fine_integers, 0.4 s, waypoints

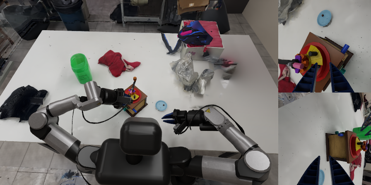R 271 -167 157, 17 79 -59, 46 46 76, 18. L 374 65 192, 35 -56 -75, -87 10 -48, 24. Camera -130 -32 1051, 55 3 -83, 5 -100 0
27100,-16651,15675,-7758,-26274,-13935,1783,37417,6514,19241,17586,-22793,10759,2410

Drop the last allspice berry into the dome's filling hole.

27100,-16666,15677,-7740,-26311,-14026,1767,37163,4640,18372,15370,-25298,10792,2532
